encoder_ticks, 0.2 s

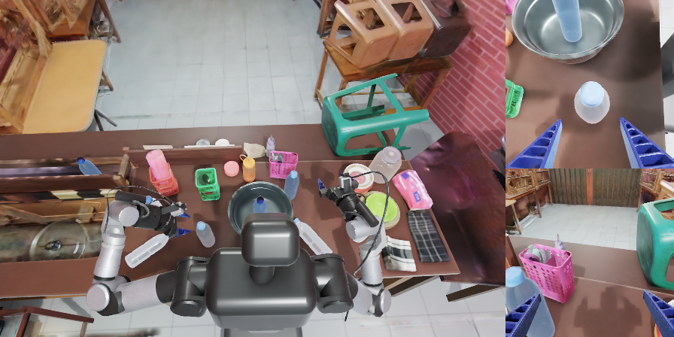R joints 3 -38 -31 -136 -60 56 -94, 444 -322 275, 94 25 -24, 26 -96 0, 103. L joints 12 74 45 -119 123 94 144, 248 285 263, 13 -66 -74, -98 -19 -1, 62. Camera -159 10 1339, 52 1 -85, -2 -100 -2
2083,1616,1698,499,1365,2687,976,103,2188,2885,2556,696,3445,3116,3686,62

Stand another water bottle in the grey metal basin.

2083,1616,1698,499,1365,2687,976,103,2189,2856,2498,652,3409,3056,3681,61
